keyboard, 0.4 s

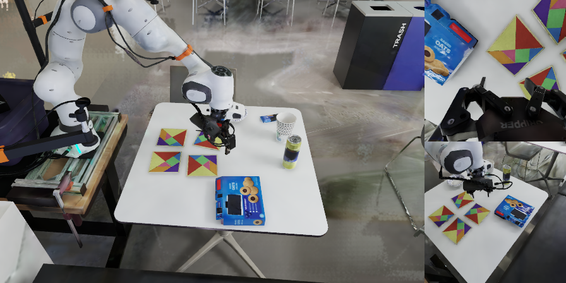R 30 828 924, 0 100 -1, -64 1 77, 88. Camera 920, 0 65 76, 100 0 0

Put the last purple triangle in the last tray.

> a1 r1
